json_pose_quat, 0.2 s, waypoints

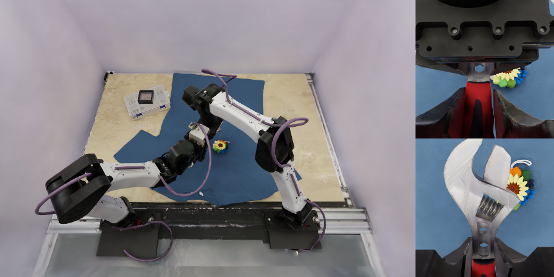R 312 6 112, 20 -14 -97, -50 -86 2, 23. L 279 26 111, 80 -49 -34, -52 -86 0, 30. Camera -110 11 855, 48 0 -88, 0 -100 0
{"right": {"position": [0.312, 0.006, 0.112], "rotation": [0.039, 0.958, -0.258, 0.116], "gripper": 0.023}, "left": {"position": [0.279, 0.026, 0.111], "rotation": [0.154, 0.789, -0.219, 0.553], "gripper": 0.030}}

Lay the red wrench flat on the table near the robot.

{"right": {"rotation": [0.039, 0.958, -0.259, 0.117], "gripper": 0.062}, "left": {"position": [0.278, 0.025, 0.112], "rotation": [0.155, 0.788, -0.218, 0.555], "gripper": 0.000}}
